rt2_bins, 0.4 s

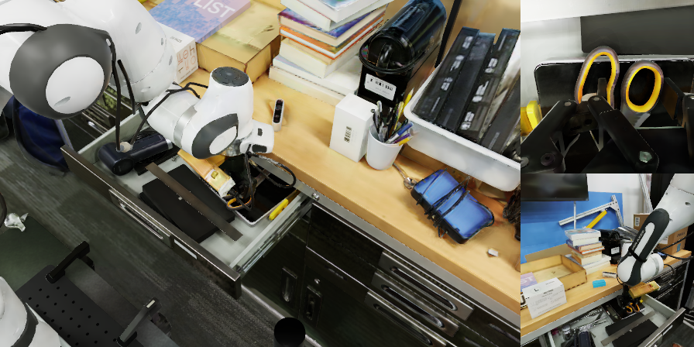R 538 -9 233, -2 3 -100, 11 99 2, 50. Camera 37 -542 1157, 48 43 -76, 66 -75 0

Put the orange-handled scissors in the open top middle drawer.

0 127 128 128 128 128 127 223
